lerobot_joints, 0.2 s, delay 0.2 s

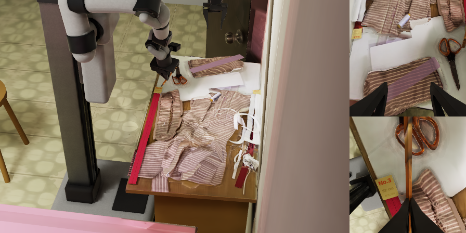R joints -101 2 -115 -108 108 21 15, 281 82 81, 7 23 -97, 95 -30 0, 1. L joints -72 77 -79 -86 41 -14 -68, 445 296 205, 6 -64 -77, -100 -9 0, 51. Torso joints 579. Base. Camera 592 -1773 1453, -11 76 -64, 99 15 0
{"right_j1.pos": -101.0, "right_j2.pos": 2.4, "right_j3.pos": -115.3, "right_j4.pos": -107.7, "right_j5.pos": 108.1, "right_j6.pos": 20.9, "right_j7.pos": 15.4, "right_grip.pos": 2, "left_j1.pos": -72.1, "left_j2.pos": 77.0, "left_j3.pos": -79.2, "left_j4.pos": -86.1, "left_j5.pos": 41.2, "left_j6.pos": -13.9, "left_j7.pos": -68.0, "left_grip.pos": 57, "t1.pos": 579.4, "forward.pos": 0.0, "left.pos": 0.0, "turn_left.pos": 0.0}

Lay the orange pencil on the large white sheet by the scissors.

{"right_j1.pos": -97.6, "right_j2.pos": -3.8, "right_j3.pos": -111.2, "right_j4.pos": -102.6, "right_j5.pos": 106.4, "right_j6.pos": 26.6, "right_j7.pos": 15.4, "right_grip.pos": 0, "left_j1.pos": -72.1, "left_j2.pos": 77.0, "left_j3.pos": -79.3, "left_j4.pos": -86.1, "left_j5.pos": 41.2, "left_j6.pos": -13.9, "left_j7.pos": -68.0, "left_grip.pos": 58, "t1.pos": 579.4, "forward.pos": 0.0, "left.pos": -0.1, "turn_left.pos": 0.0}
